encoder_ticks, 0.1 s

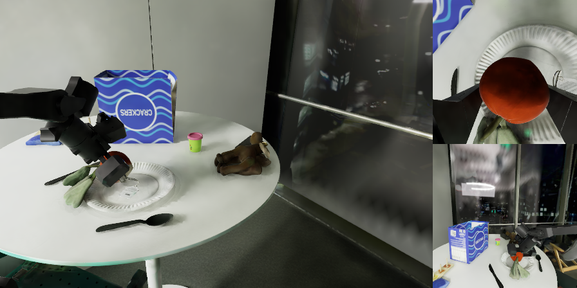R joints 17 80 64 -39 11 40, 355 76 65, 59 -1 -81, -36 -90 -24, 68. Camera -81 -378 401, 84 35 -41, 40 -92 3
2244,2958,2779,1601,2173,2499,68

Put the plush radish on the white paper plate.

2241,2960,2758,1624,2171,2486,27
